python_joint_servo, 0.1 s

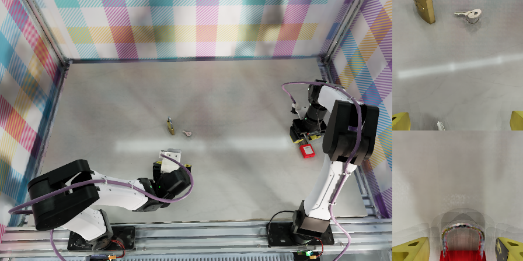R joints -13 116 80 -59 2 -22, 334 -386 21, -11 -1 -99, 18 -98 -1, 46. L joints -65 85 24 12 -41 -40, 226 84 46, 80 -15 -58, -17 -99 3, 69. Camera -174 22 948, 51 -1 -86, -2 -100 0
right.servo_j([-0.220, 2.029, 1.389, -1.035, 0.033, -0.391])
right.gripper.move(0.046)
left.servo_j([-1.132, 1.483, 0.413, 0.203, -0.720, -0.701])
left.gripper.move(0.069)

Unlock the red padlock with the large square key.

left.servo_j([-1.227, 1.562, 0.547, -0.169, -0.914, -1.109])
